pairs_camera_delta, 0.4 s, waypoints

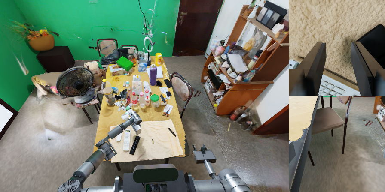R 475 437 1190, -2 -45 89, 100 -5 -1, 80. L -81 337 1302, 3 65 76, 52 64 -56, 21. Camera 1266, -2 -66 -75

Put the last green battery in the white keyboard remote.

R: position x=+0 y=+2 z=+1 rotation rx=-0.1 ry=+0.1 rz=-0.1 | L: position x=+61 y=+20 z=-10 rotation rx=-0.8 ry=-13.8 rz=-19.5 grip=+1
